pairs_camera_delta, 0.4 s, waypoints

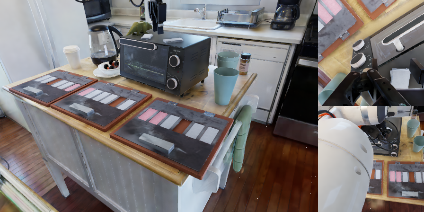R -4 -284 747, 6 85 52, -30 -48 82, 54. Camera 410, -3 -85 -52

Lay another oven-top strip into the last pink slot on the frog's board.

position x=+48 y=-11 z=+38 rotation rx=+0.0 ry=-0.8 rz=+1.4 grip=-1
